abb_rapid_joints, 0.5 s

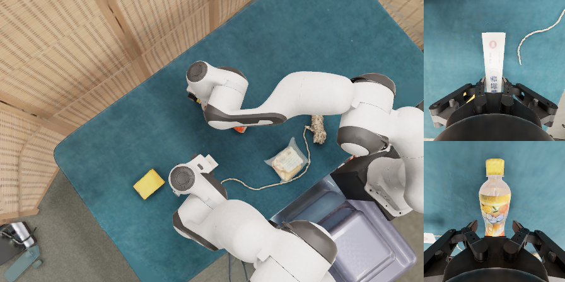R joints 24 49 13 -80 -7 110 -32, 530 119 60, -29 -13 -95, 42 -91 0, 85. L joints 6 3 10 -156 -2 159 54, 386 363 78, 0 -1 -100, -99 -15 0, 38. Camera 318 311 1444, 10 -7 -99, -55 -83 0
T_ROB_R: MoveAbsJ [24.1,48.7,12.8,-80.0,-6.9,109.5,-31.9], vmax, fine, tool0;
T_ROB_R: g_MoveTo 85.0;
T_ROB_L: MoveAbsJ [6.0,2.8,9.7,-155.9,-2.0,158.8,54.0], vmax, fine, tool0;
T_ROB_L: g_MoveTo 37.9;

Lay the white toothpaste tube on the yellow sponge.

T_ROB_R: MoveAbsJ [24.1,49.2,12.6,-81.7,-7.3,111.9,-31.6], vmax, fine, tool0;
T_ROB_L: MoveAbsJ [8.8,3.9,12.7,-147.1,-2.0,150.8,59.8], vmax, fine, tool0;
T_ROB_L: g_MoveTo 0.2;
